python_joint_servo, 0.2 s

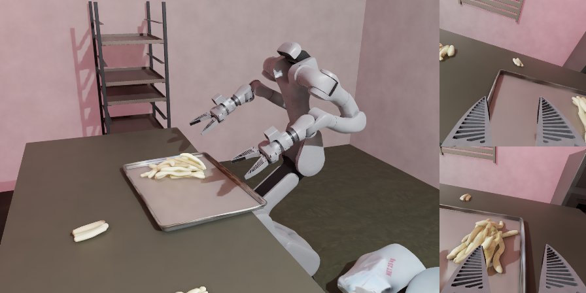R joints -124 -6 23 -172 8 -56 17, 387 -262 187, 87 10 -48, 19 -97 13, 119. L joints 128 -13 -24 -171 -29 51 -5, 367 293 180, 90 1 -44, 14 -95 26, 100. Camera 954 1695 827, -31 -89 -34, -94 33 0
right.servo_j([-2.165, -0.112, 0.406, -3.004, 0.141, -0.972, 0.294])
right.gripper.move(0.119)
left.servo_j([2.234, -0.223, -0.428, -2.979, -0.510, 0.890, -0.090])
left.gripper.move(0.100)

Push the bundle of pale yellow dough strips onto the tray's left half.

right.servo_j([-1.870, -0.344, 0.502, -2.995, 0.204, -1.326, 0.423])
left.servo_j([2.031, -0.187, -0.576, -2.978, -0.607, 1.129, -0.068])
left.gripper.move(0.089)
